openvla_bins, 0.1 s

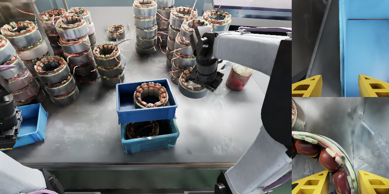R 230 -45 612, 33 34 88, 74 48 -47, 28. L -455 140 536, -36 73 58, -31 -68 66, 39. Camera 556, -1 -68 -74

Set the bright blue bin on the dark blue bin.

128 128 128 128 128 128 0 129 132 130 126 129 127 103
